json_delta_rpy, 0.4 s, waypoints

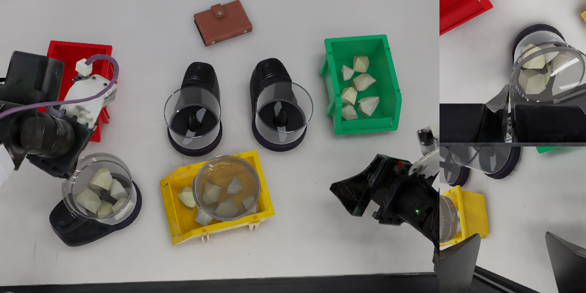R 218 -212 105, 70 44 -56, 6 -82 -56, 85. L 254 250 134, 27 -14 -95, -51 -86 -2, 2. Camera -1 13 868, 36 0 -93, -1 -100 0

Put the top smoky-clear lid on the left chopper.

{"right": {"position": {"x": 0.1, "y": 0.1, "z": 0.2}, "rotation": {"roll": 0.0, "pitch": -0.1, "yaw": 0.0}}, "left": {"position": {"x": 0.4, "y": -0.3, "z": -10.1}, "rotation": {"roll": 0.5, "pitch": 2.6, "yaw": 0.0}, "grip": 0.00}}
